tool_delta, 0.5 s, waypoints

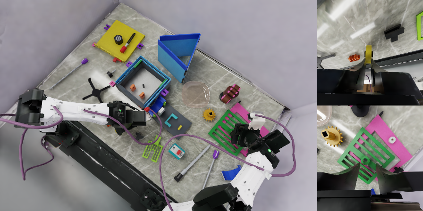R 373 819 75, 0 79 61, 100 2 -2, 55. L -177 821 100, -2 100 -1, 42 0 -91, 16. Camera 883, 0 97 25, 100 0 0

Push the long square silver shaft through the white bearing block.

R500500500500500500501 L544497387501513489484
